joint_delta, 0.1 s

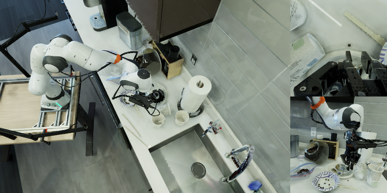R joints -4 26 -9 -100 1 127 -73, 649 -138 96, 0 -5 -100, -87 50 -3, 24. Camera 625 -707 1307, 2 46 -89, 100 -6 0

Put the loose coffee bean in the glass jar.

R483526513522530497476499
